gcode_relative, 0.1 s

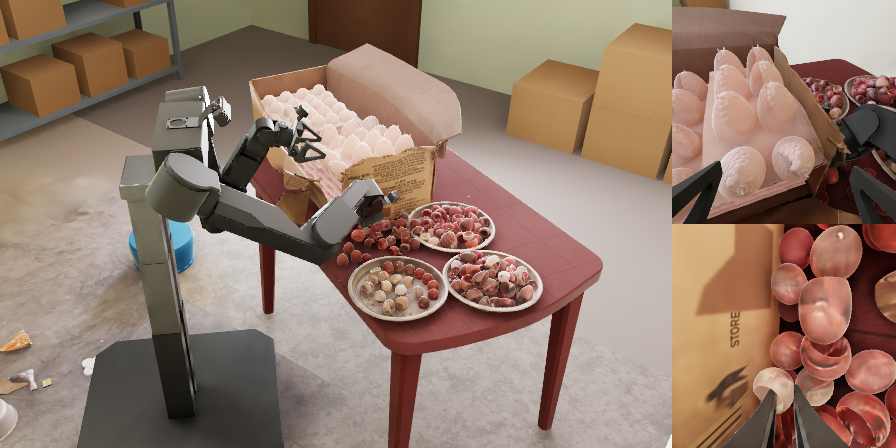R 482 161 36, -3 44 -90, 36 -84 -41, 13. L 360 240 264, 93 1 -37, 0 -100 -1, 99. Camera 172 -1542 1217, 11 82 -56, 99 -13 0

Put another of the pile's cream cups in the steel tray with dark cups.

T1 G91 G1 X-0.4 Y-0.1 Z-0.2 A0.0 B0.3 C-0.1 S7.3
